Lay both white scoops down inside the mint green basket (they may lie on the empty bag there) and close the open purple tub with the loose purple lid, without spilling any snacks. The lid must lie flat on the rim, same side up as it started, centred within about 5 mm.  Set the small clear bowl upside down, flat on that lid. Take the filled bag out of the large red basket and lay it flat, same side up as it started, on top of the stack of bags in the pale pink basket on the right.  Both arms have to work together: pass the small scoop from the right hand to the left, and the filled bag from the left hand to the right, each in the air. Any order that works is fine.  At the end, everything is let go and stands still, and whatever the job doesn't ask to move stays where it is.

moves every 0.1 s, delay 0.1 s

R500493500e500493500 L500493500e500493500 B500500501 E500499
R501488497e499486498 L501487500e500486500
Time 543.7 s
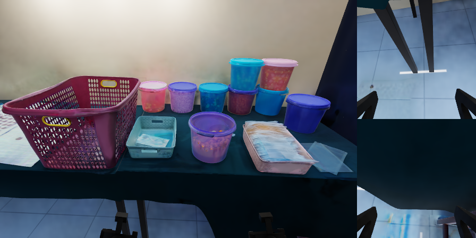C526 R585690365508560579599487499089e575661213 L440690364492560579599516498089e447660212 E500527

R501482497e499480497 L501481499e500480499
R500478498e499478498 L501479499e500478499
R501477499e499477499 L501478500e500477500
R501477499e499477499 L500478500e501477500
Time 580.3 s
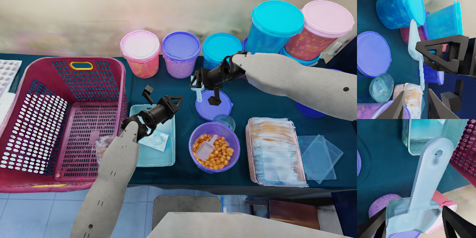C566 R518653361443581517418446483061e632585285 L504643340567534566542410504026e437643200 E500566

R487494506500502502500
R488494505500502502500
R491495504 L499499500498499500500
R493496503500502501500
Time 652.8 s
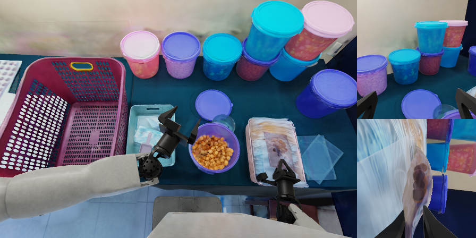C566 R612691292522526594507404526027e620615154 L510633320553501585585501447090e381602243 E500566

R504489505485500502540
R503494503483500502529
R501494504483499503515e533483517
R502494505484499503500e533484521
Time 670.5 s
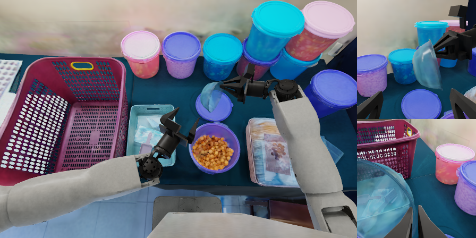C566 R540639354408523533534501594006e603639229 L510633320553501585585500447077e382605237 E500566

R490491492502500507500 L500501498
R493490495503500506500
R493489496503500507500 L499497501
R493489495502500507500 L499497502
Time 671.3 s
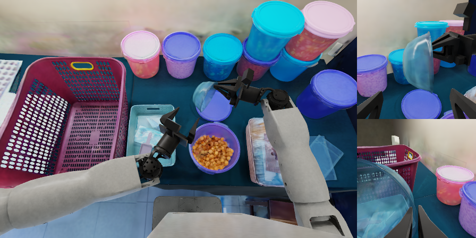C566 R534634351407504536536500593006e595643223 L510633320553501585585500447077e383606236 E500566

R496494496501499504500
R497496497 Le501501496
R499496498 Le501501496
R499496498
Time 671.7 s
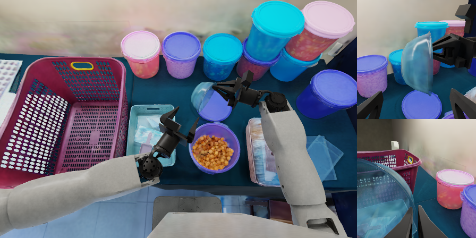C566 R533634350407501537537501593006e593643222 L510633321553501585585500447077e383606236 E500566

R499496498
R499497499 L500498501
R500498499 L500498501
hold
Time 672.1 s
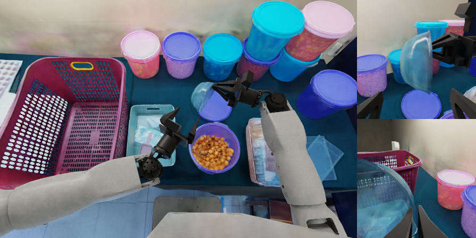C566 R533634350407500537537501593006e593643222 L510633320553501585585500447077e383607235 E500566

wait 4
L507501512500499500500
L514503524499497499500
L518501527
L517496525
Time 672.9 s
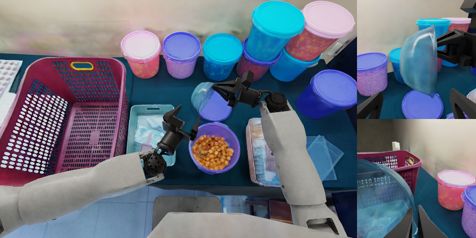C566 R533634350407500536536501593006e593643222 L513635325552502586586500448077e386610237 E500566

L508496515
L506498513
L506499513e509506503
L507500514e510507504
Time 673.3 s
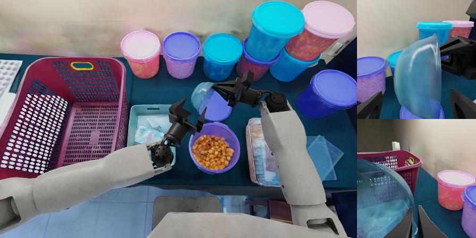C566 R533634350407500536536501593006e593643222 L517634332551501586586500449077e391613242 E500566

L506498508
L505501504
L503501506
L503500508
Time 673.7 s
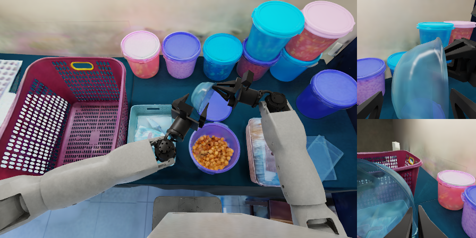C566 R533634350407500536536501593006e593643222 L519634335551501586586499449077e394616243 E500566

L505498507
L505497508
L504498508
L502498506
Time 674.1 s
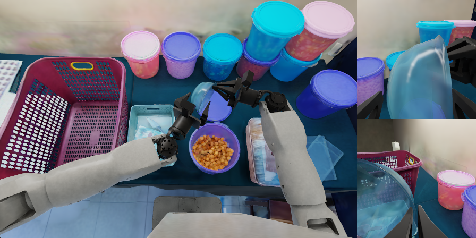C566 R533634350407500536536501593006e593643222 L521635337551501586586499449077e396617244 E500566

L501498503
hold
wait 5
L499499500500500500494
L499499500500500500494
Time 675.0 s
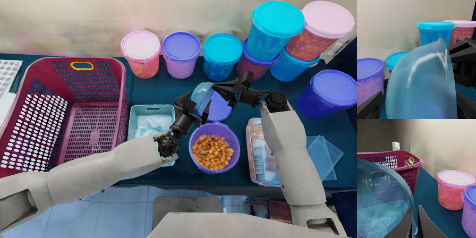C566 R533634350407500536536501593006e593643222 L522634338551501586586499449076e397617245 E500566

L500499500500500500488
L499499500500500500488
L499499500500500500488
L500499500500500500488
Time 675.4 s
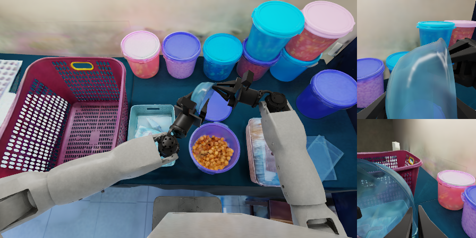C566 R533634350407500536536501593006e593643222 L522634338551501586586499449059e397617245 E500566

L500499500500500500488
L501498500500501500488
L500498499500501500488
L501498499500500500494
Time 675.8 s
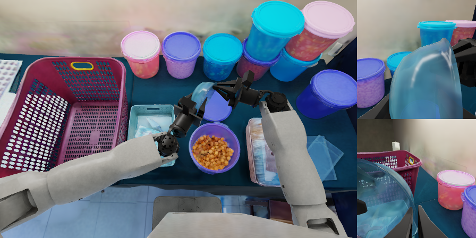C566 R533634350407500537537501593006e593643222 L521634339551501586586499449049e397617245 E500566

L501499499500500500494
L500499500500500500494
L499500500500500500504
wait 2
R499499500500500500524
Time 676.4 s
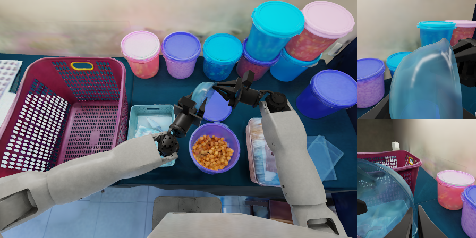C566 R533634350407500537537501593006e593643222 L521634339551501586586499449049e397617245 E500566

R500499500500500500524
R500499500500500500516
L499498501
L499498501
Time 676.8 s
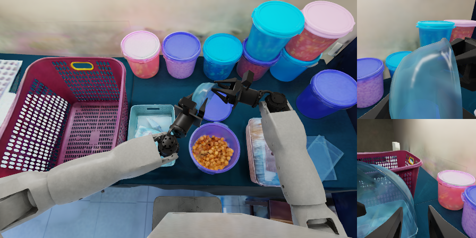C566 R533634350407500536536501593029e593643222 L522635339552501586586499448049e397617245 E500566

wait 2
R514499495
R528499489
R538502491499502497500
R540510494496503494500
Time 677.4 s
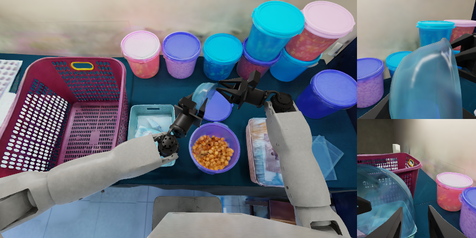C566 R539632348407499537537500593029e595643220 L522635339552501586586499448049e397617245 E500566

R523507497496502496500
R517511506494504494500
R518517515492507490500
R515514513493506491500
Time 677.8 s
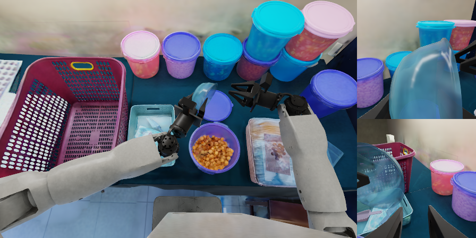C566 R550637348410509542542504591029e602641218 L522635339552501586586499448049e397617245 E500566

R517513516493506490500 L496498495504502506500
R520516522491508488500 L492496490508504512500
R515511517494506491500 L491497493506503510500
R515511517494506491500 L489496494507503510500
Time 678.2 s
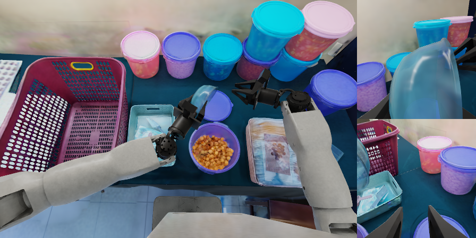C566 R556644355416527548551508585029e605640220 L521635336554501584584510446049e394615245 E500566

R517518520491508488500 L490494491509504512500
R513514515493506491500 L494494492507503509500
R515510517494506491500 L490496493506503510500
R520516521492509489500 L490496491508504513500
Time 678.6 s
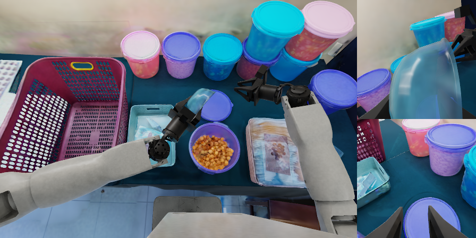C566 R561650361425542551560509580029e608638225 L518634333558500582579526444048e389610244 E500566

R515511517494507491500 L492494493507503509500
R515510517494506491500 L490496494507503509500
R518516520491508488500 L490496490508504513500
R515512517493506491500 L493495492506503510500
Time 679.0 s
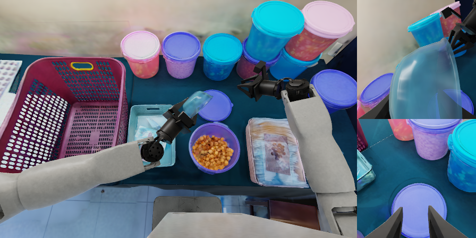C566 R568657367437557553569508572029e609637230 L515633329562501579570544444048e385606244 E500566

R515510518494506492500 L490495494506502509500e489489493
R518518520492508489500 L490495492509504512500
R514517516493507491500 L492496492507503510500
R510515516494507493500 L490498492505502509500
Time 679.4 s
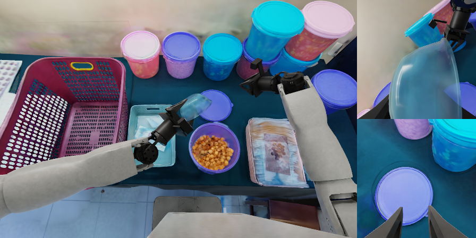C566 R574665374451571551576506565029e609635238 L512631326566502575560559447048e381601242 E500566

R511522518492508491500 L491497491507503511500
R508524515492508492500 L493494492507504510500
R502523514494507494500 L491495495506503509500
R501527513494507495500 L491496494506502509500
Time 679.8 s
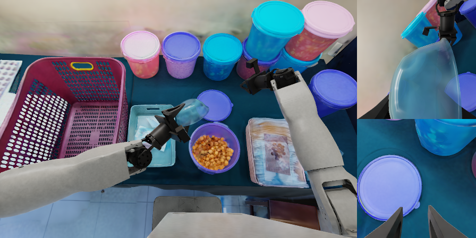C566 R578673379464580548583503556029e606634245 L509632322569505573549571449048e377596241 E500566

R501536512492508494500 L492495492507503510500
R498522507495505496500 L494496495504502507500
R494520506497504498500 L493496496505502507500
R493526506497506498500 L493496494506502508500
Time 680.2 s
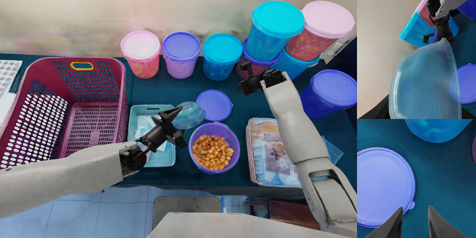C566 R578685383474586544587502549029e599634251 L507631320571507570538580453048e374592239 E500566

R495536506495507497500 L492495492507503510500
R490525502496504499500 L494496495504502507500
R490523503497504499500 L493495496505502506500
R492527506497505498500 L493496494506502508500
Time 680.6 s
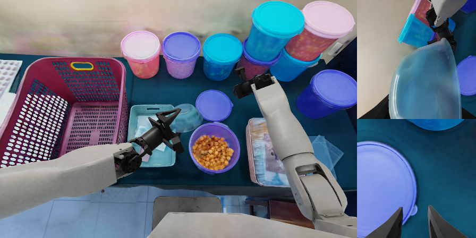C566 R576697384479589542591502542029e591635254 L504631317572510568528587458048e371588238 E500566

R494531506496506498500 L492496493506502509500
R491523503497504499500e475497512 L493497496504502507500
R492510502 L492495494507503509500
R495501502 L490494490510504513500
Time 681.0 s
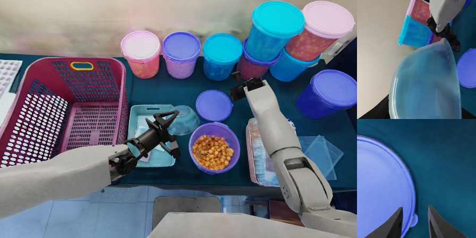C566 R575708385485591539593500536029e584634258 L502630315574513567516592465048e369584237 E500566

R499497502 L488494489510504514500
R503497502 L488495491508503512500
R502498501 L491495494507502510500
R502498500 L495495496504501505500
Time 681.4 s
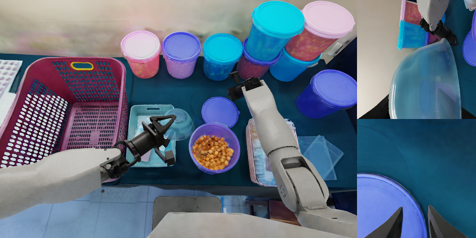C566 R574708386484591539593500536029e582634259 L498629310575518564498597476048e366579234 E500566

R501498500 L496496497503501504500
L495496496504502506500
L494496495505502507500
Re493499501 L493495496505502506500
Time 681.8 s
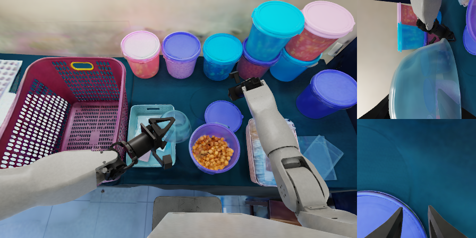C566 R574707386485591539593500536029e582634259 L497629308575520563489598482048e364576233 E500566

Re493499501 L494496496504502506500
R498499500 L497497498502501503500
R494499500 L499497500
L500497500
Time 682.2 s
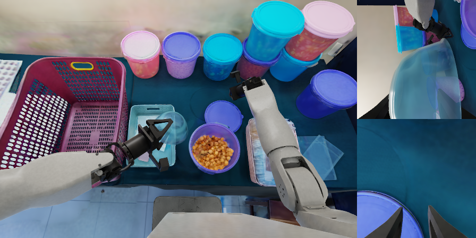C566 R575707387485591540594500535029e581634259 L495628307575522562483597486048e363574231 E500566

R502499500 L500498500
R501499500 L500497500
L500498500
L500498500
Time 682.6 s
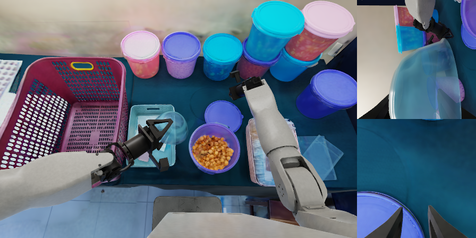C566 R575707387485591540594500535029e581634259 L495628307575522562483598486048e363574231 E500566

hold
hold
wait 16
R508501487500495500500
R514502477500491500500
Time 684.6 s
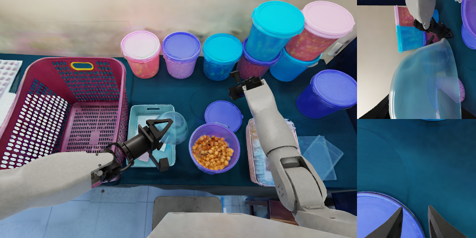C566 R574706387484590540593501537029e582634258 L495628307575522562483598486048e363574231 E500566

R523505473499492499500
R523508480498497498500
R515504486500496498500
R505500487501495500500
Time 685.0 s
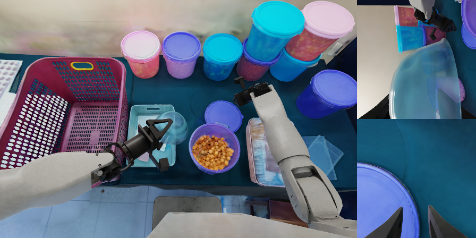C566 R581709378481591537589501545029e590636252 L495628307575522562483598486048e363574231 E500566

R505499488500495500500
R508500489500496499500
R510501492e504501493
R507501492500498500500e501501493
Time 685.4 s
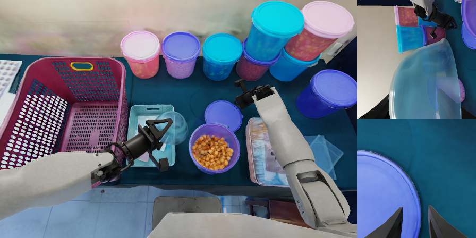C566 R582708375478590537586500551029e594637249 L495628307575522562483598486048e363574231 E500566

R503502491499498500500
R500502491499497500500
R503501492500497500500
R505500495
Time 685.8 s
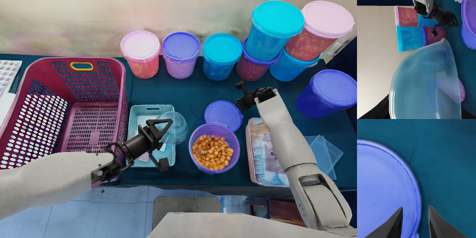C566 R582709372477590536584501554029e595637246 L495628307575522562483598486048e363574231 E500566

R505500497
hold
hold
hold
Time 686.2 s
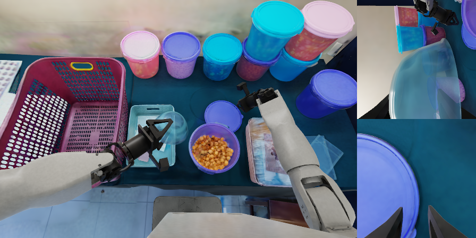C566 R584709371477591536584500554029e596637245 L495628307575522562483598486048e363574231 E500566

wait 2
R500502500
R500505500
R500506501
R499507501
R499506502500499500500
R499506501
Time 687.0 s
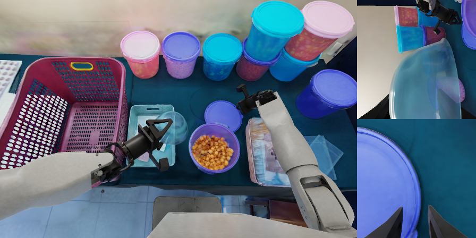C566 R584713370476591535584501555029e596637245 L495628307575522562483598486048e363574231 E500566

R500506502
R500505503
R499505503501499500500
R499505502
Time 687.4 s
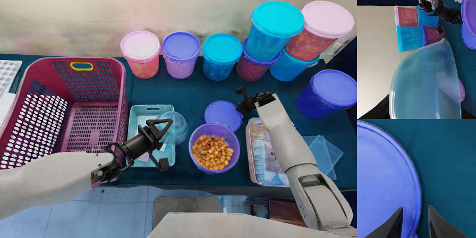C566 R584716370476591534583501555029e595637246 L495628307575522562483598486048e363574231 E500566

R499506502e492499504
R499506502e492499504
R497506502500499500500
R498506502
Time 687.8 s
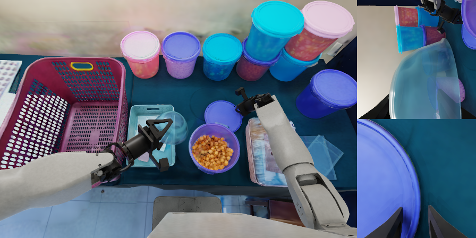C566 R584719370476591535583500556029e593637247 L495628307575522562483598486048e363574231 E500566

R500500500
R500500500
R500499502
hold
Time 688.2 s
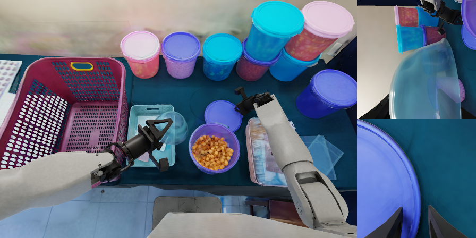C566 R584719371475590535582500557029e593637248 L495628307575522562483598486048e363574231 E500566

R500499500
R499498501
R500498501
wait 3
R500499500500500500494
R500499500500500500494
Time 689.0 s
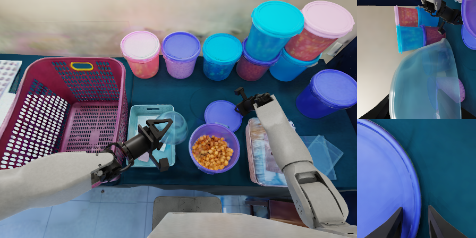C566 R584719371476591535582500557028e593637248 L495628307575522562483598486048e363574231 E500566

R500498500500500500488
R500498500500500500488
R500499499500500500489
R500499500500500500492
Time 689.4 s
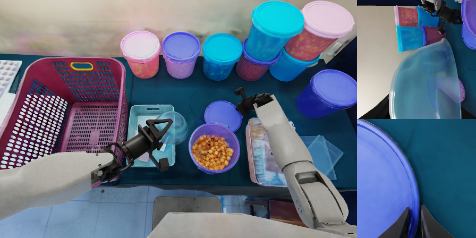C566 R584719371476591535582500557013e593637248 L495628307575522562483598486048e363574231 E500566

R500499500500500500493
R500498500500500500494
R500499500500500500495
R500499500500500500495
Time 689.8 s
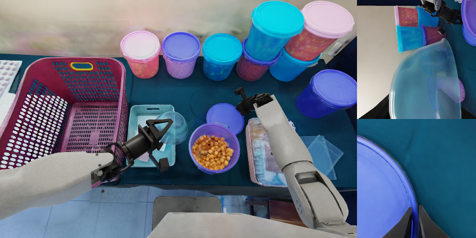C566 R584719371476591535582500557008e593637249 L495628307575522562483598486048e363574231 E500566

R500499500500500500495
R498478506500494500504
R496456513500488500500
R498442520501485500500
R506434529503487499500
R503435525503486499500
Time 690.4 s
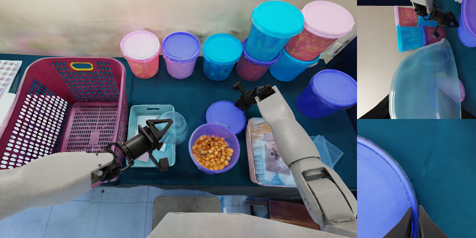C566 R580706373469591528572503570008e599634251 L495628307575522562483598486048e363574231 E500566

R497439519502484499500
R492442515501482499500
R491442515501482499500
R489439512502482500500
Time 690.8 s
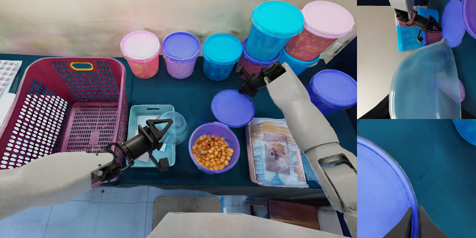C566 R577685378464591520554503584008e609626260 L495628307575522562483598486048e363574231 E500566

R487439508503482500500
R486461492502487500500
R485482478501492499500
R483496468500494499500
